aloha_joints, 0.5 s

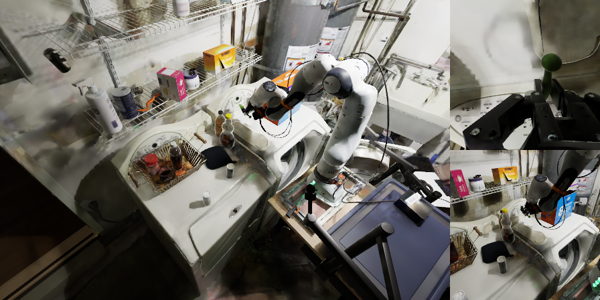R joints 11 7 -8 -137 -39 173 47, 603 62 117, 51 -7 -86, 10 100 -3, 13. Camera -208 868 988, 53 -42 -74, -60 -80 2
[0.192, 0.128, -0.146, -2.397, -0.689, 3.026, 0.823, 0.16]

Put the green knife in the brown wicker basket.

[0.315, -0.100, 0.080, -2.227, -0.391, 2.443, 0.710, 0.00]
